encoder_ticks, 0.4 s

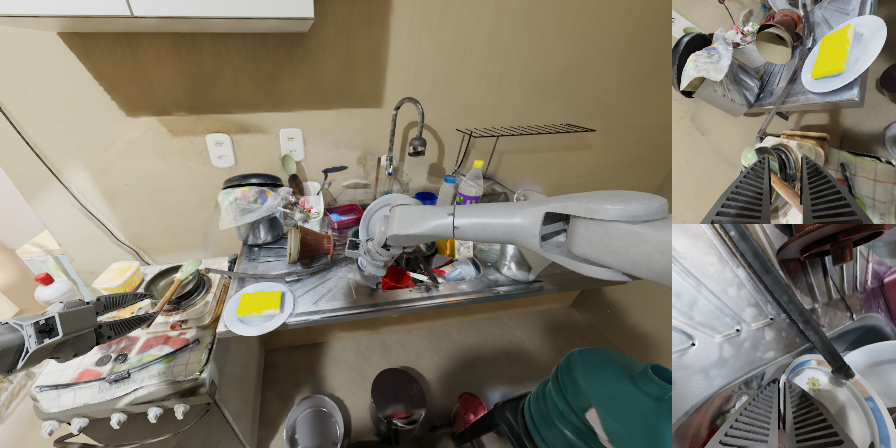R joints 26 -32 -98 -93 43 -60 3, 673 -83 -35, 53 7 -85, 83 -24 50, 4. L joints 107 41 -52 -115 0 -14 -44, 427 461 98, 78 -28 -55, -62 -38 -69, 35. Base. Camera 53 26 567, 83 0 -55, -1 -100 -1
2345,1683,933,989,2537,1367,2079,4,3270,2517,1451,738,2043,1894,1551,35,0,0,2048

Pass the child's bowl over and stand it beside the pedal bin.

2390,1652,913,980,2531,1377,2146,0,3270,2517,1451,738,2043,1894,1551,37,0,0,2048
